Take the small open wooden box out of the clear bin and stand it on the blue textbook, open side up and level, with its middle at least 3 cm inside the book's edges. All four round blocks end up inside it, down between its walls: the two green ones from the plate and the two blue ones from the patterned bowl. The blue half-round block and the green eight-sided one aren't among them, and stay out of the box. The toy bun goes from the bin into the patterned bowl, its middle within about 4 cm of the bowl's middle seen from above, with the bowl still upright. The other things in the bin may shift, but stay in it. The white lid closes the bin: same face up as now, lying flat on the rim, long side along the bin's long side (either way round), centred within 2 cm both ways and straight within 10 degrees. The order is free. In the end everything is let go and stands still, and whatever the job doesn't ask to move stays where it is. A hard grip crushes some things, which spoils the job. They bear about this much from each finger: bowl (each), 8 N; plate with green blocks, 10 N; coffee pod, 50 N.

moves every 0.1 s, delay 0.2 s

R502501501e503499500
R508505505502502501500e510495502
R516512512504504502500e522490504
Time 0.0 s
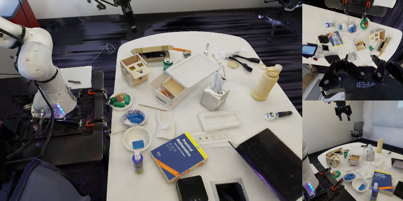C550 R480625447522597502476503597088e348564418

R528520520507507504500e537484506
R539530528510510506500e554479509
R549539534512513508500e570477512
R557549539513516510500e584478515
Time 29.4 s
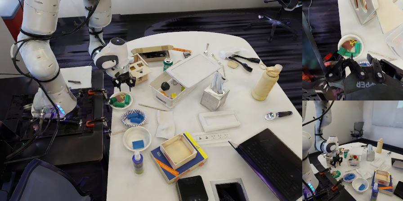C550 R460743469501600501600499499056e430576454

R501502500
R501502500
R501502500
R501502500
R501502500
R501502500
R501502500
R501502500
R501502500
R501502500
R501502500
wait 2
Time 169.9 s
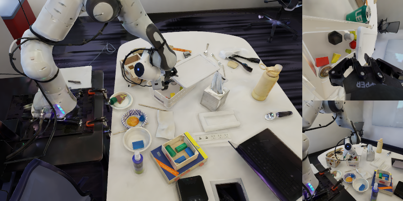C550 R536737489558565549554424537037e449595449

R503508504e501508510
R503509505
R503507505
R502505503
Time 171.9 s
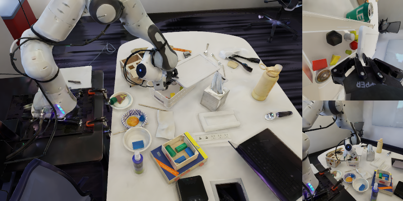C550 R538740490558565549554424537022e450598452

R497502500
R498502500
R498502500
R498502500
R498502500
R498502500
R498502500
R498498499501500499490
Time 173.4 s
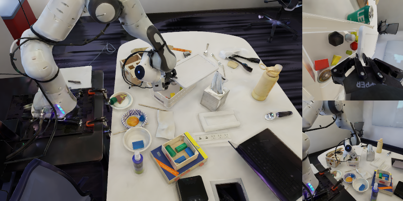C550 R536740490558563551551423537022e450597451

R473486474504496493490
R474485474504497492490
R482483480503498492490
R486481483503498492490
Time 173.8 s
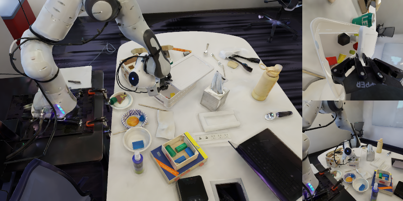C550 R527741484557561555548421538021e449594449

R489480485503498493490
R490481486503498493490
R492481486503499493490
R494482487503500493490
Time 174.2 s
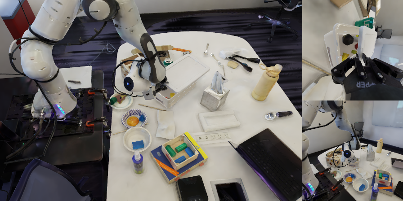C550 R522740480557559557545419538021e449592446

R495482488503500493490
R496483488503500493490
R496483488503500493490
R497483489503501494490
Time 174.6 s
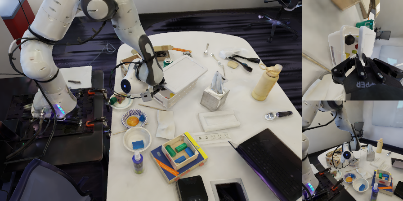C550 R519740478557558559543418539020e448591445

R499483490503501494490
R501484492502501494490
R503484493502501494490
R504484495503501495490
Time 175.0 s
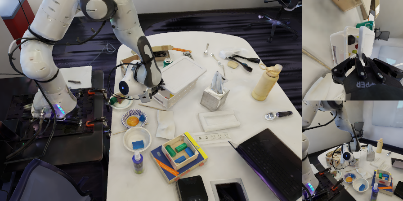C550 R517740477557557559542418539020e448590444

R505483495503501495490
R505483495503501495490
R506483496502501495490
R506485497502501496490
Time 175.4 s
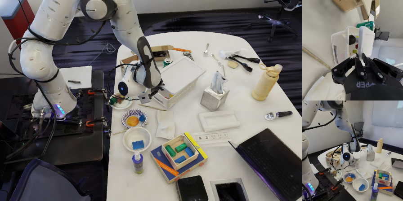C550 R516740476557556560541417538019e448590443

R505488500501501497490
R504493501
R502497502
R501501502
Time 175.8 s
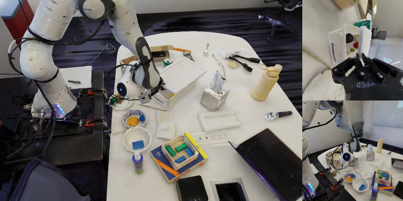C550 R517736474560553560538415537018e447588442

R501503502
R501503502
R501503501
R501503500
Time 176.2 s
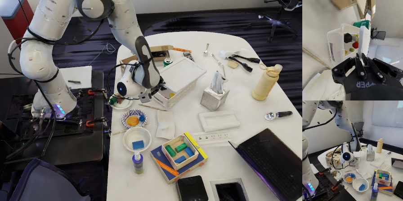C550 R517735475560553560538415537017e447588442

R501503500
R501503499
R501503499
R501503499
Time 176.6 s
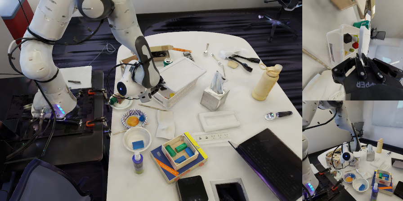C550 R517735475560553560538415537017e447588442

R501504499
R501504499
R500504499
R500504499
R500503499
R496503496
R491502492501500500490
R485502488501499499490
R479501484
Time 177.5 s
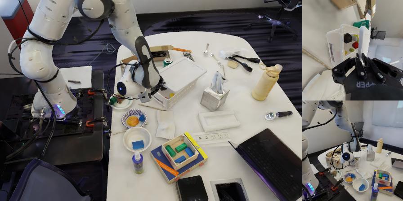C550 R517735475560552560538415537017e447588441

R481500486501499498490
R481498487
R482496488
R484495490501498499490
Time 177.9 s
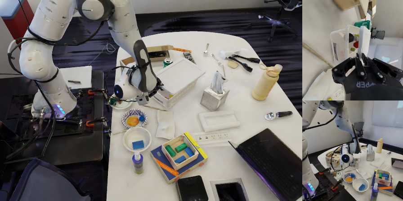C550 R514736472562551560537414536017e448588440

R485494491502497499490
R488494494501497499490
R488493494501497499490
R488493494502497499490
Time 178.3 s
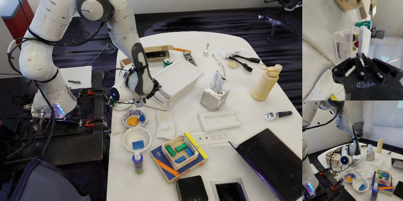C550 R511737469562550560536414535017e448588439

R487492493502497499490
R488492494502497499490
R490492496501497499490
R492492498501497499490
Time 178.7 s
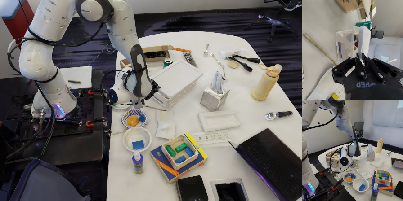C550 R510737467563550560536413534017e448588438

R493492500501497499490
R493492500501497499490
R494492500501497499490
R494492501501497499490
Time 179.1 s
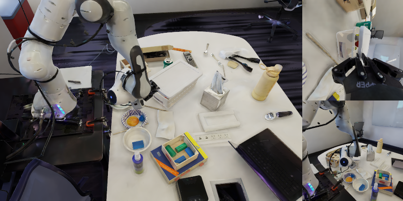C550 R509737466563549560536413534017e448588437

R496492501
R498493502
R499494502
R500495503
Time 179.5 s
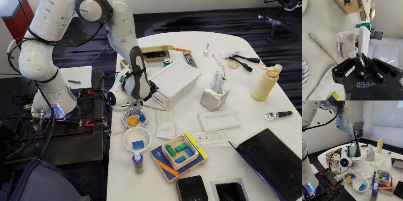C550 R507736466562549562534413535017e448588437

R500497502
R501499502
hold
R501501501
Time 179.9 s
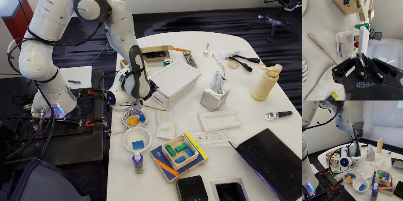C550 R507735466562548562533412535017e447587437

R501502501
R501502501
R501502501
R501502501
R501502501
R501502501
hold
R501502500
R501502499
R501502499
R501502499
R500504498499501502490
R499505497497501503490
R498508495495501506490
R496512493492501508490
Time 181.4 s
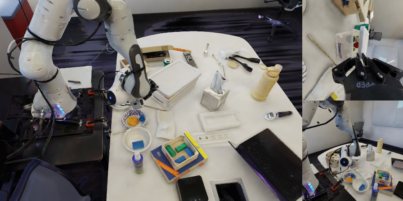C550 R507734467561548563534412534016e447586437

R495513492491501509490
R495513492491502509490
R495513492492502508490
R495514492493502506490
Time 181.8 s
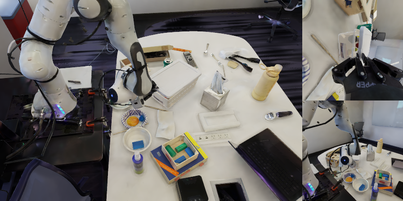C550 R507737467559554561538416538017e446586438

R495513492495502505490
R496514492495502504490
R496516492495502504490
R496516493495502504490
